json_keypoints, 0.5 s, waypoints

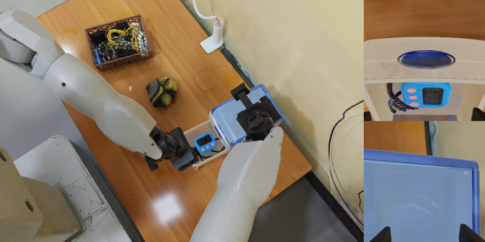R 718 -116 186, 42 44 -80, 91 -12 41, 49. L 493 -85 96, 36 -5 -93, 13 99 0, 70. Camera 376 -255 1089, 15 25 -96, 82 -58 -2
{"right": {"points": [668.3, -168.1, 281.7, 687.0, -111.5, 171.9, 749.4, -119.5, 200.1]}, "left": {"points": [449.1, -78.6, 208.1, 498.7, -40.0, 96.4, 486.8, -129.3, 96.6]}}

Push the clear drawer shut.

{"right": {"points": [661.0, -169.6, 265.8, 676.7, -114.6, 154.7, 740.5, -122.4, 181.7]}, "left": {"points": [412.2, -71.2, 158.2, 478.2, -34.5, 54.7, 466.0, -123.4, 54.3]}}
